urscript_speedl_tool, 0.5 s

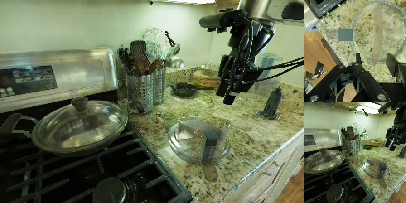R 183 162 344, -17 99 1, 5 0 100, 46. Camera 366, 0 45 89, 100 1 0

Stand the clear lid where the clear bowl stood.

halt
